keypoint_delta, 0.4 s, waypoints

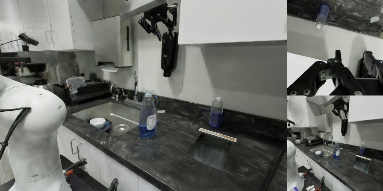R 82 -72 566, 47 70 54, -85 17 50, 45. Camera 558, 0 27 96, 100 -1 0

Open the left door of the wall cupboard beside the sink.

R560467470506491500518489503
